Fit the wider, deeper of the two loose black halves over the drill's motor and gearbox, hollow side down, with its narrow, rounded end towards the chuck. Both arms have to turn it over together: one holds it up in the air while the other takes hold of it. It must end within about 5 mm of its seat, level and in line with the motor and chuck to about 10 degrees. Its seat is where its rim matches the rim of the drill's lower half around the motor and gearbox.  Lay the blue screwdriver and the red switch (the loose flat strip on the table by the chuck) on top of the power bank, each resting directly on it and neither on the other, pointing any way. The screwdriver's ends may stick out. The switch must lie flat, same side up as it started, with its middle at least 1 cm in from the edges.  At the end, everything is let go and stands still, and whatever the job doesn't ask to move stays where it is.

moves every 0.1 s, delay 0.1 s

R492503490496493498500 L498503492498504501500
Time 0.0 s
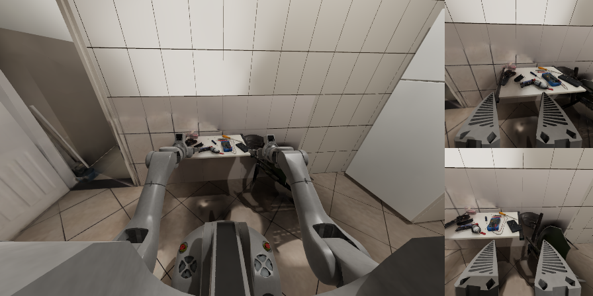C529 R559614442497545589600497505118e555591286 L447610441500542591600499501120e437591283 E500530

R485506481493486495500 L497506485495507502500
R486505478492484494495 L493508480494509503495
R487504478491484493495 L493507480494509503495
R487504478491484494492 L490508479494509503492
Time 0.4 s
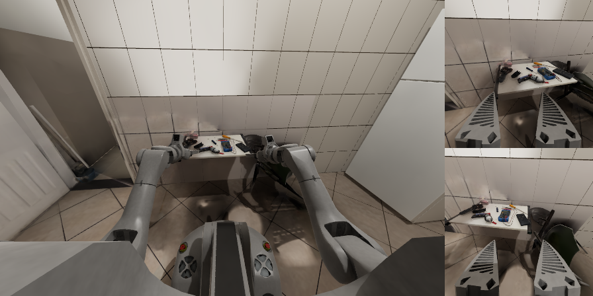C529 R552617435483554582597493524115e564591287 L446612435508547588600501490115e430589282 E500530

R487503479492484495492 L492507478494509503493
R487503479492483495492 L490506477494509504492
R488502480492483494492 L490505477495509503500
R491502480492484495492 L490505477495509503494
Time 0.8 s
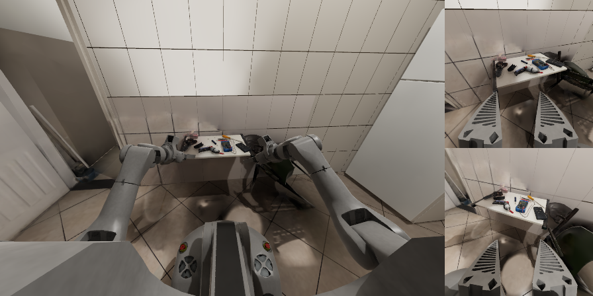C529 R543620425468565568587492549102e578587292 L444614426517554582597504477103e418585279 E500530

R489502479493484496492 L489505476494509503500
R488501478493484496492 L489503476494509504493
R485499478493483496492 L489503476494509504495
R486495478494483495492 L491503476494509503494
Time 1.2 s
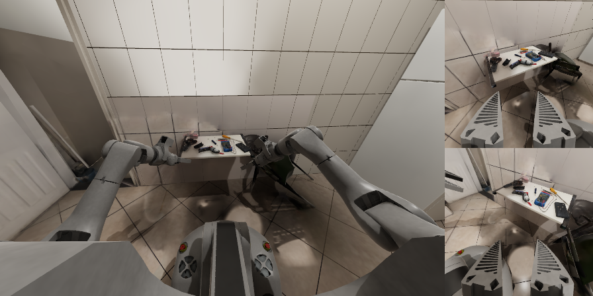C529 R536623413456575550571494570088e589579297 L441616417526561575593505464094e407579277 E500530

R486493477495484495492 L491502477495508503500
R492493487497491497492 L494502485497505503500
R492492486497493496492 L496503487496505503495
R485494475495490494492 L498502484495506502495
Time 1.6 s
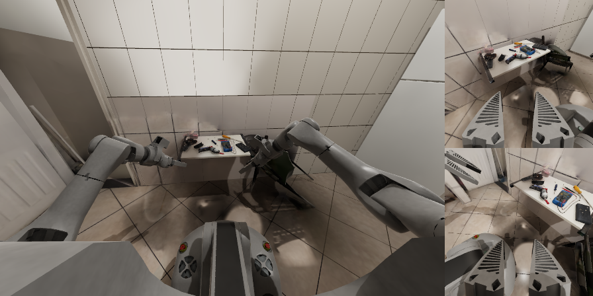C529 R530622404453581535556497583075e594572302 L439616410530567568589506454087e399572275 E500530

R486490477496490494492 L494499486496505502500
R489487478497493493492 L495501486496505502500
R488487474496494492492 L496501486496505502500e485479499
R486485472496494491492e502473519 L495500487496505503500e486478500
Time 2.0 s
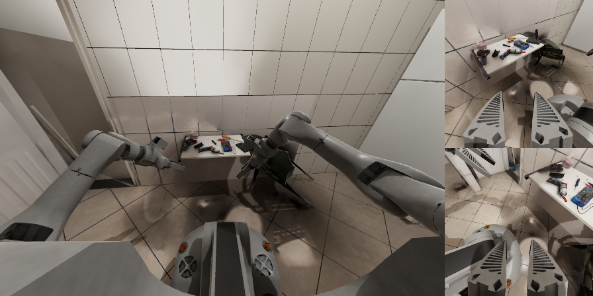C529 R524621392457587523545499589062e595566307 L438617403534572561585505447083e394566275 E500530

R492487486499496494492e504477514 L492499494498503503500
R496484489499498493492 L496499494498503502495
R492489475496498490492 L499500490496504502495
R494480474496499487492e505410533 L498499488495505503495
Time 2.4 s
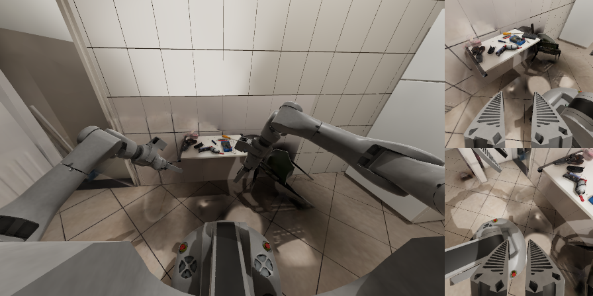C529 R518620382463592515538500593048e596555314 L437618399535576555581505442079e391560275 E500530

R496479470495499484492e492407534 L496499488495505503494
R496480466495500482492e478408533 L496499488495505503495
R496480469496500482492e470419528 L497498490496505502500
R499492474499500487492e480447516 L498497492496504502500
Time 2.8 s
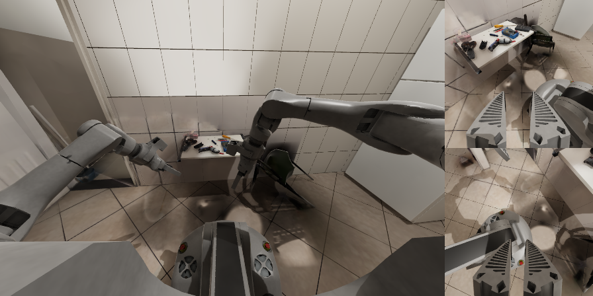C529 R515619369476597506535503593035e595535322 L437619394536581547576504436071e388553277 E500530

R499505480502500493492e494474505 L499499492496504503500
R497514484503500498492 L499498493496503503500e496478507
R497513487501500500494 L497497496497502502500e496482505
R500515487 L493495499499501502495
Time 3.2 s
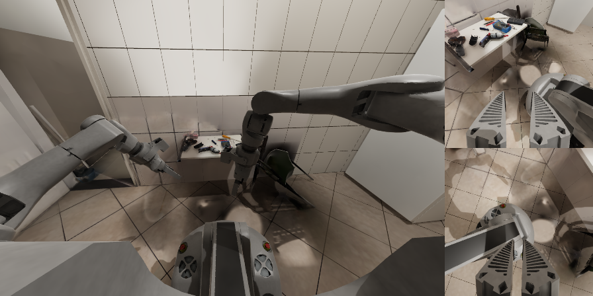C529 R514622360485599507536499593022e592524325 L438619390536585539572501431071e387547280 E500530

R500517487e506491497 L497498497498502501495
R500516487e505487498 L499499497498502501500
R496504497 L498497500499501502500
R498505496 L498498499
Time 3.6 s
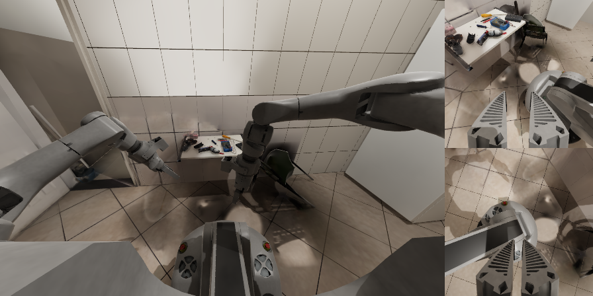C529 R515628355485599506536500593021e594523324 L438619388535587536570500429065e386543281 E500530

R499507494 L498498498499501501500
R500508494e501490500 L499499498e498490502
R500507494e501487500 L498498500e498490502
R496500499 L496496502500500501500
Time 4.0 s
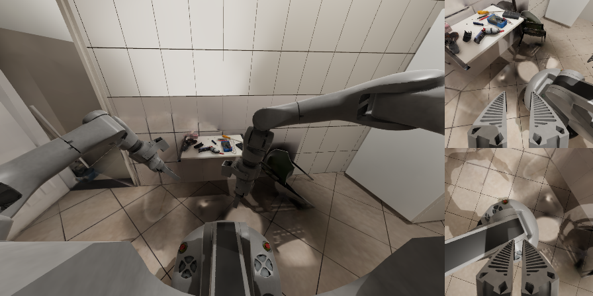C529 R515632353486599506536500593021e594522324 L438619387535587534569500428065e386541282 E500530

R498503497 L499498500
R499504496 L500498500499501500500
R499503497
R500502497e500495500 L498498501
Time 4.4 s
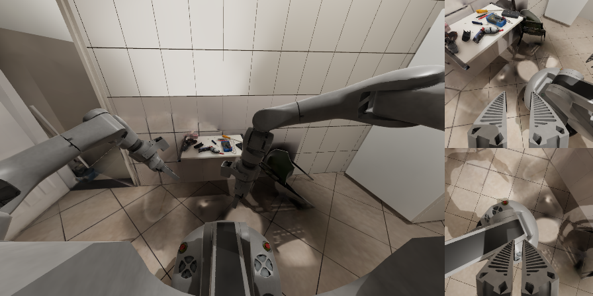C529 R514632353485599507536499593021e594521324 L438619387535588532569499427065e386540283 E500530

R500502498e500494500 L498498501
R498498500
R499498500
R499499499
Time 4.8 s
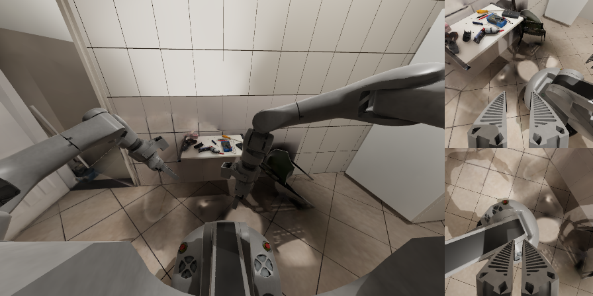C529 R514633352485599506536499593021e594520324 L437619387535588532569499427065e386539283 E500530

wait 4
B505500501
B510501501
B515501501
B519501500
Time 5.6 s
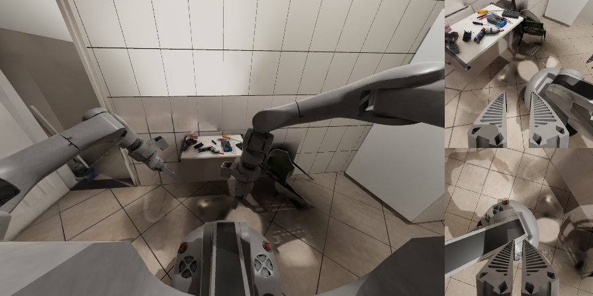C529 R514633352485599506536500593021e594520325 L437619387535588532569499427065e386539284 E500530

B522502500
B522502500
B523502500
B523503500
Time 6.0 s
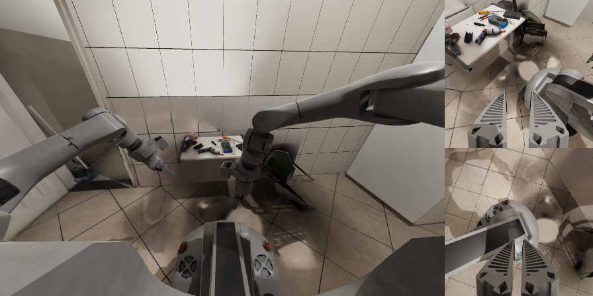C530 R516635351485599506535500594021e596522324 L439621386535588532569500428065e388542282 E500530

B523503500
B523503500
B522503500
B522503500
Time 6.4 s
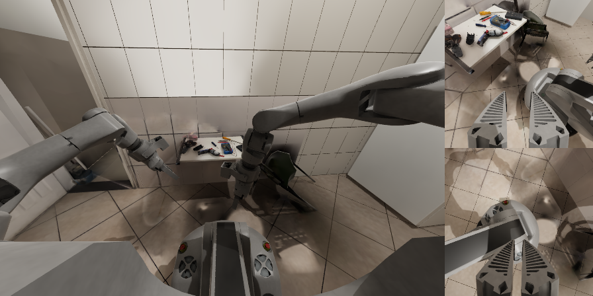C530 R516635351485599506536500593021e595522323 L439621387535588532569500427065e387541283 E500530

B522503500
B522503500
B523503500
B523503500
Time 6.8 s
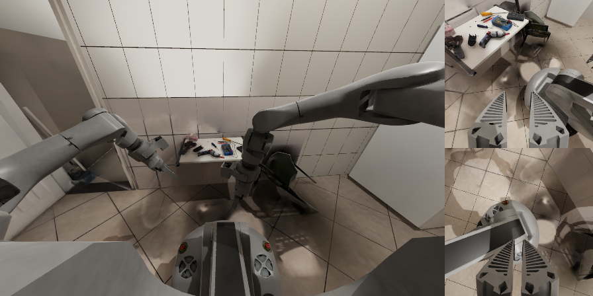C531 R513639355485599506536500593021e592526327 L436625390535588532568500427065e384545287 E500530

B523503500
B523503500
B522503500
B522503500
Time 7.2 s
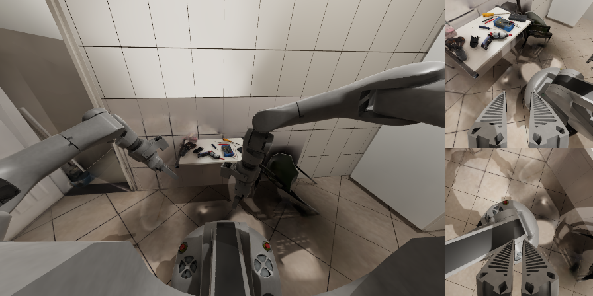C531 R514634351485599506537500593021e594521322 L438620387535588532568500427065e385541284 E500530

B522503500
B522503500
B523503500
B523503500
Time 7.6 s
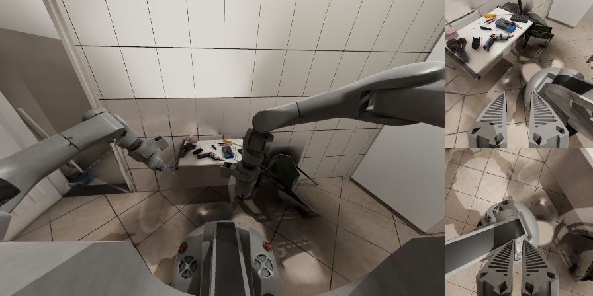C530 R517632349485599506536500593021e596519321 L440618384535588532568500427065e388538281 E500530

B523503500
B523503500
B522503500
B522503500
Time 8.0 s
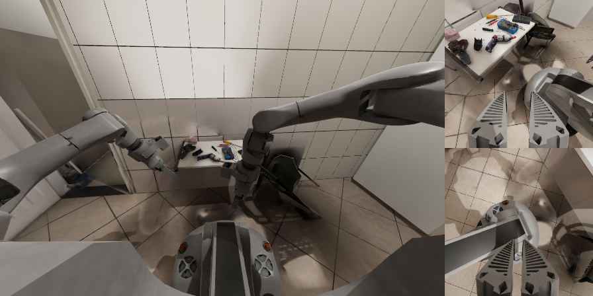C530 R511640350485599507538500593021e590527321 L434626387535588531567500426065e381546285 E500530

B522503500
B522503500
B523504500
B523504500
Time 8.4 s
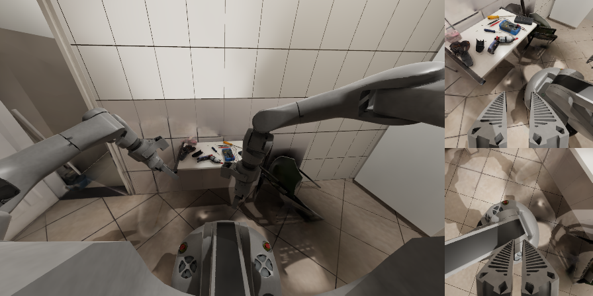C531 R511640351485599507538500592021e589527321 L434626388536588531567500425065e380547286 E500530

B523504500
B523503500
B522503500
B522503500
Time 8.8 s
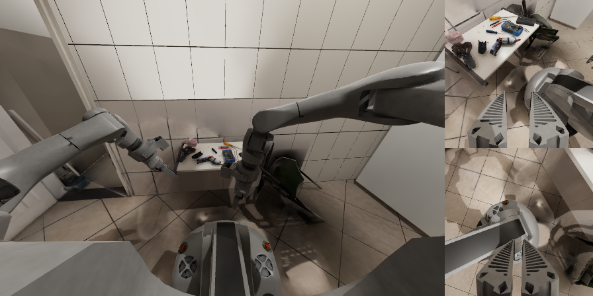C530 R515637350485599506536500593021e595524322 L438624386535588532568500427065e387544282 E500530

B522503500
B522503500
B523503500
B523503500
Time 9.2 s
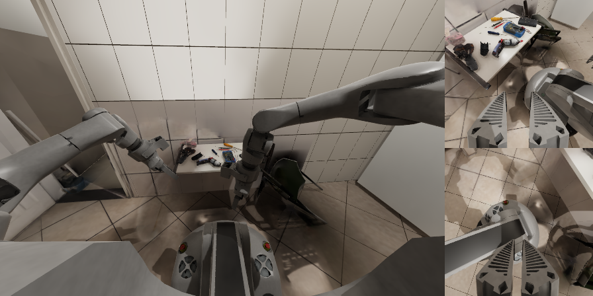C530 R515635350485599506537500593021e594522321 L438621386535588532568500426065e385541283 E500530

B523503500
B523503500
B522503500
B522503500
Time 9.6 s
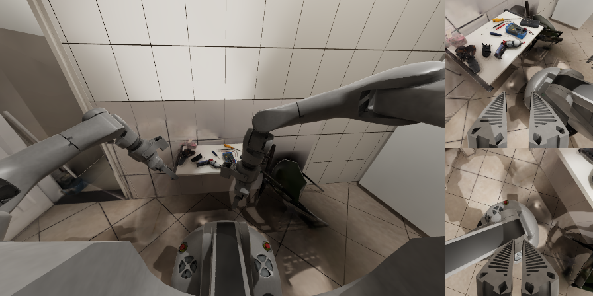C530 R516634352485599506537500593021e595521323 L439620388535588532568500427065e387541285 E500530

B522503500
B522503500
B523503500
B523503500
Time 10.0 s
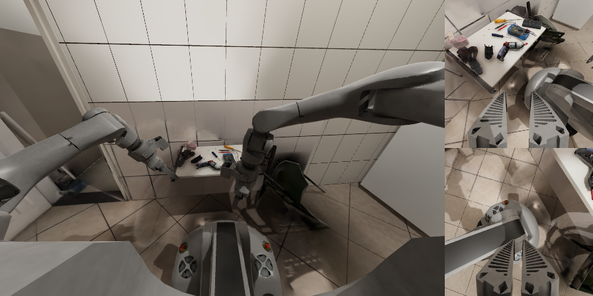C530 R511633350485599506537500593021e591520321 L434619385535588532568500427065e382540282 E500530

B523503500
B523503500
B522503500
B522503500
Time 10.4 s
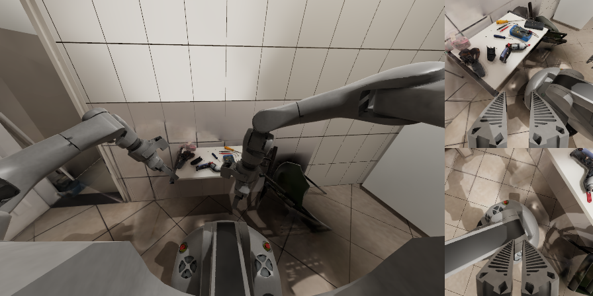C530 R516633354485599506536500593021e596520326 L440619389535588532568500427065e388540286 E500530

B522503500
B522503500
B522503500
B523503500
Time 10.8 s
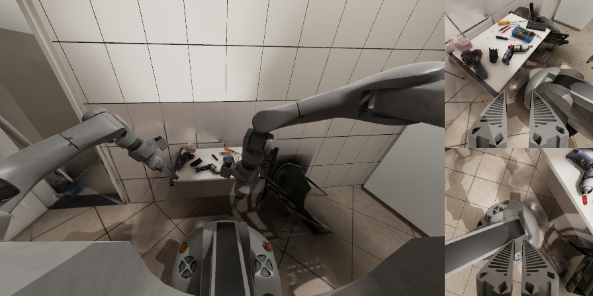C530 R510634348485599506537500593021e590521320 L433620384535588532568500427065e381540281 E500530

B523503500
B523504500
B523504500
B522504500
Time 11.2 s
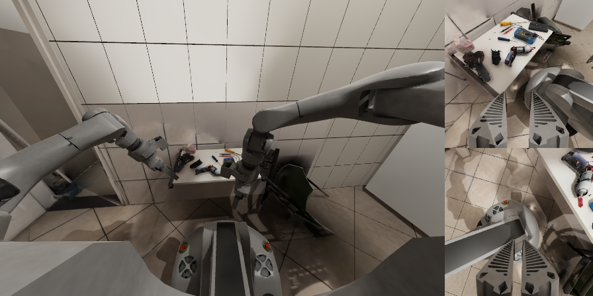C531 R515636351485599506536500593021e594523323 L438622387535588532568500427065e386543283 E500530

B522503500
B522503500
B522503500
B523503500
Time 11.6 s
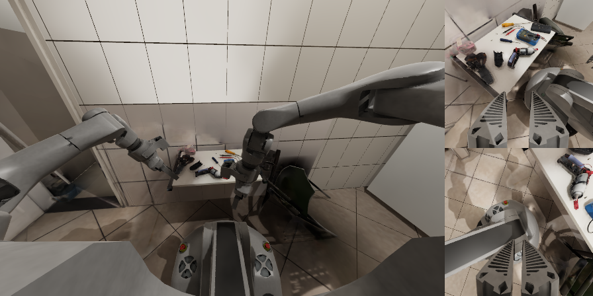C530 R513636352485599506536500593021e593523324 L436622387535588532569500427065e384542284 E500530

B523503500
B523503500
B523503500
B522503500
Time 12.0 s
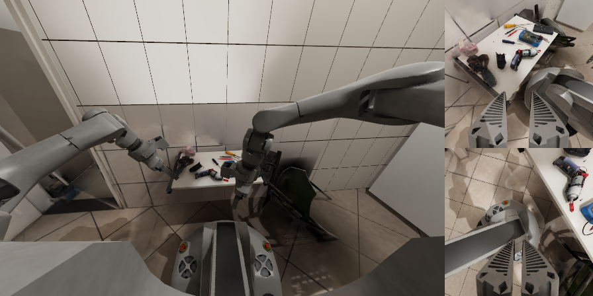C530 R517636353485599506537500593021e596523324 L440622388535588532568500427065e388542285 E500530

B522503500
B522503500
B522503500
B523503500
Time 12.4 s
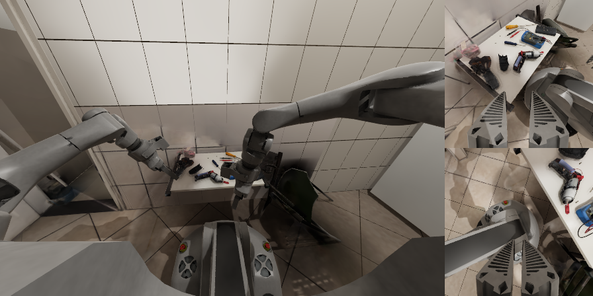C530 R515636350485599506536500593021e595523323 L438622386535588532569500427065e387543282 E500530

B523503500
B523503500
B523503500
B523503500
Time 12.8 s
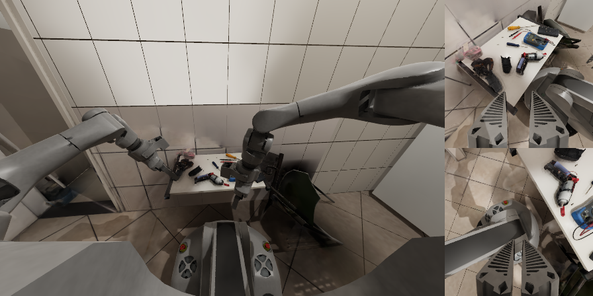C530 R515636354485599506535500594021e594523327 L437622388534588532569500428065e387542284 E500530

B522503500
B522503500
B522503500
B522503500
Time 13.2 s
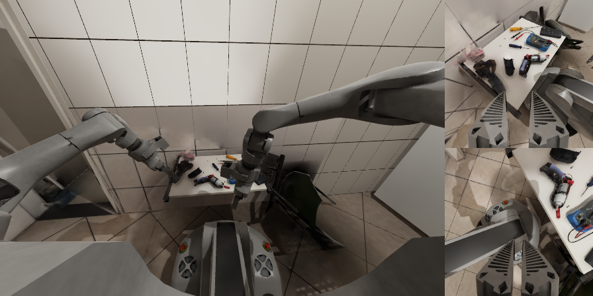C530 R514633350485599506537500593021e593520322 L437619386535588532568500427065e385539283 E500530

B522503500
B523503500
B523503500
B523503500
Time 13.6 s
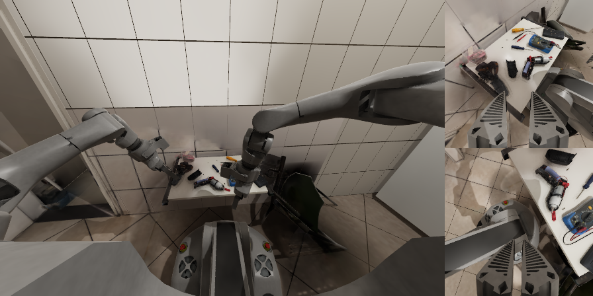C530 R512632352485599506537500593021e591519323 L435618388535588532568500427065e383539285 E500530

B523504500
B523504500
B522503500
B522503500
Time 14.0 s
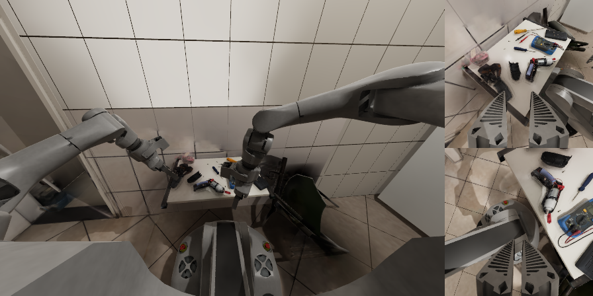C530 R514633351485599507538500592021e593520321 L438619388536588531567500426065e384539286 E500530

B522503500
B522503500
B523503500
B523503500
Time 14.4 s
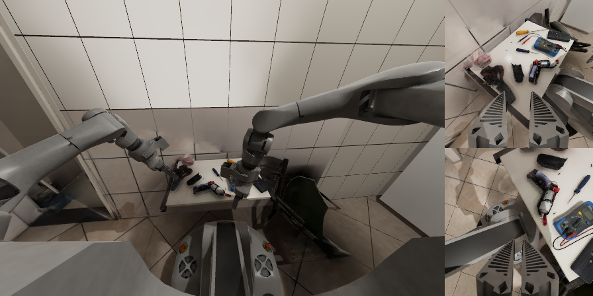C530 R514635350485599506536500593021e594522322 L437621385535588532569500427065e386541281 E500530

B523503500
B523503500
B522503500
B522503500
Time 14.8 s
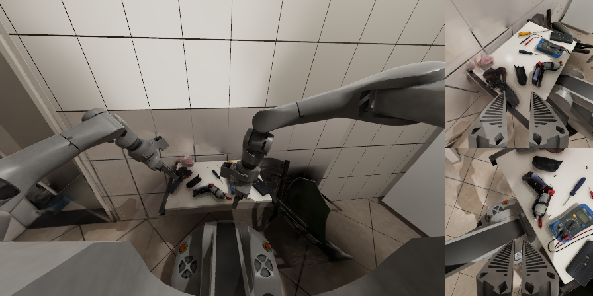C530 R515635353485599506536500593021e595522325 L438621389535588532568500427065e387541285 E500530

B522503500
B522503500
B523503500
B523503500
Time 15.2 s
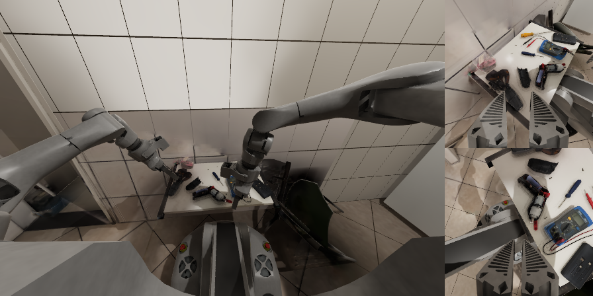C532 R516637350485599506536500593021e596524322 L439623385535588532569500427065e388543281 E500530

B523503500
B523503500
B522503500
B522504500
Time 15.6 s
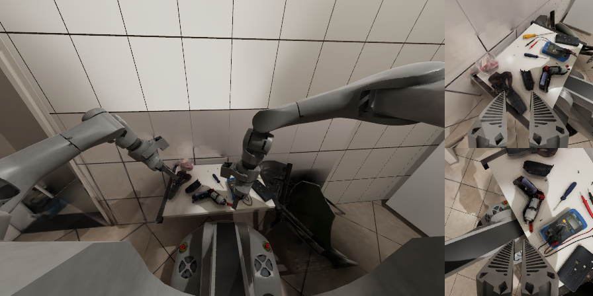C530 R515630354485599506535500593021e594517326 L437616388535588532569500428065e386537284 E500530

B522504500
B522504500
B523503500
B518503500
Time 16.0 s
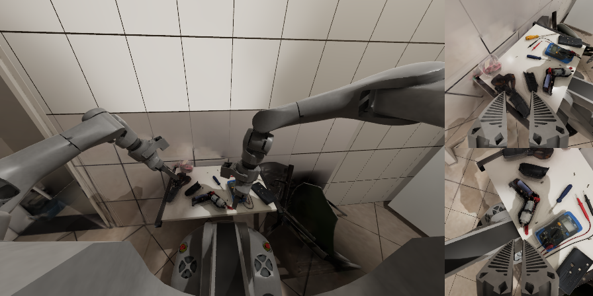C530 R514632352485599506536500593021e594519324 L437618388535588532568500427065e385539284 E500530

B513502500
B508502500
hold
hold
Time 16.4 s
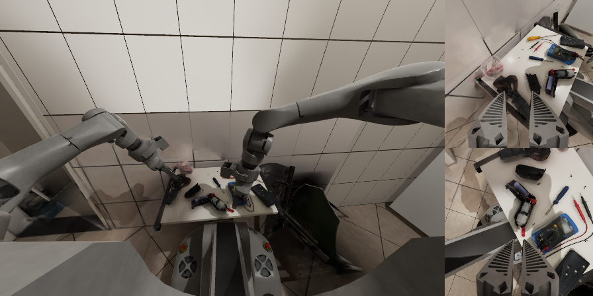C530 R516635350485599506536500593021e595523322 L439622385535588532568500427065e387542282 E500530

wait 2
R497510507499500497500
R495519512498500494500
R496522511497500493500
R497516506497499495500
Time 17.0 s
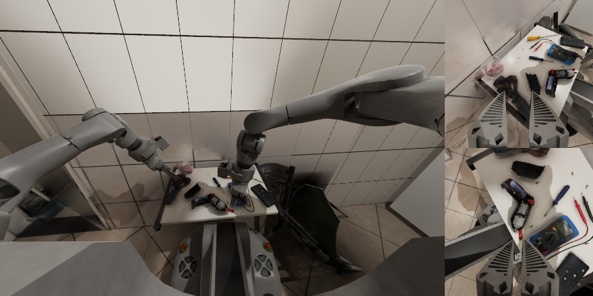C530 R514639353489599505537499593021e589524324 L439622385535588532568500427065e387542282 E500530

R499514502e485499504
R501514500e493498502
R497509503
R498508502
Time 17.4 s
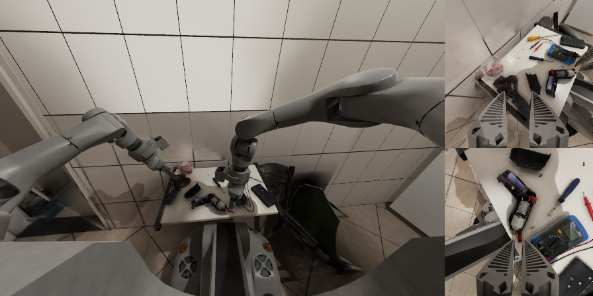C530 R514645354493600503536500593021e582525326 L439622385535588532568500427065e387542282 E500530

R500509501
R500509501
R500508500
R500507499
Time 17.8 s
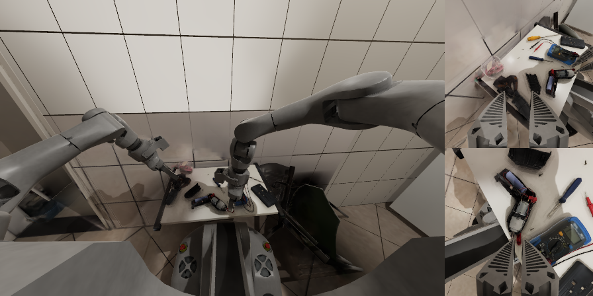C530 R513648355493600503536500593021e581526326 L439622385535588532568500427065e387542282 E500530

R500507499
R501505500e498498500
R501503501e499496500
R498499502
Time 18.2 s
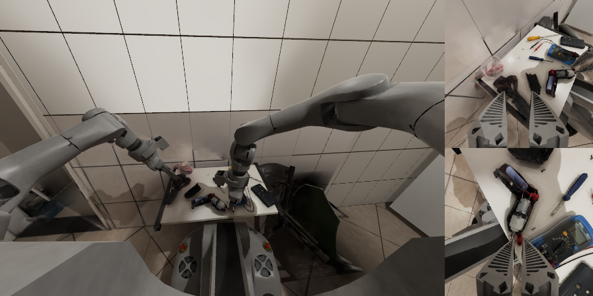C530 R513650354493600503536500593021e581527326 L439622385535588532568500427065e387542282 E500530

hold
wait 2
R501502501
R500504500
R500504500
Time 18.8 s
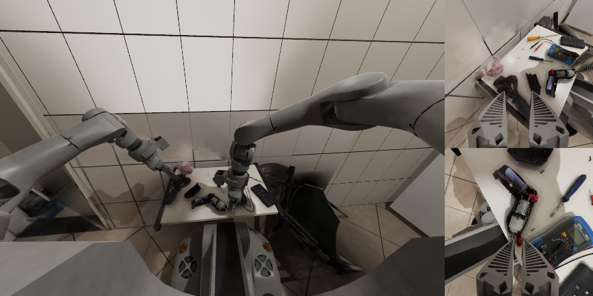C530 R513650355493600503536500593021e581527326 L439622385535588532568500427065e387542282 E500530

R500504500
R501504500
R501503499
R501503499
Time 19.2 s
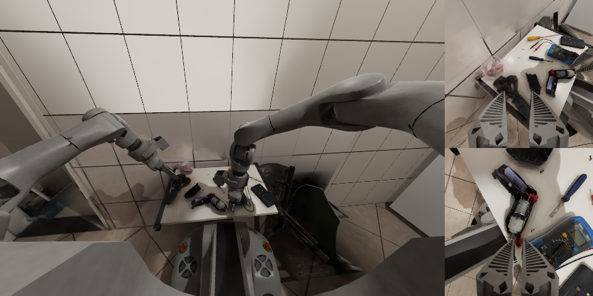C530 R513651355493600503536500593021e580527326 L439622385535588532568500427065e387542282 E500530

R500503499
R500503499
R501502499
R501502499
hold
